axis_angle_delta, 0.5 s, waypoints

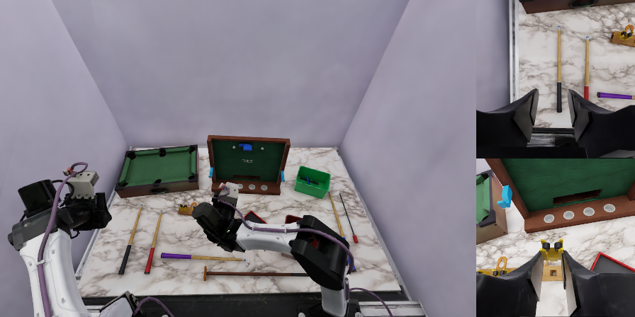R 351 25 133, 96 -15 -24, -18 -98 -11, 27. L 240 410 223, 70 2 -71, 3 -100 0, 41. Camera -96 -5 840, 68 -2 -73, -2 -100 1

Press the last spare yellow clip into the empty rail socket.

right position: -0.6 2.1 -2.7; rotation: -0.53 -0.84 -0.09 8.9; gripper: 0.0
left position: 0.0 -0.1 0.0; rotation: -0.43 -0.15 0.89 0.1; gripper: 4.2
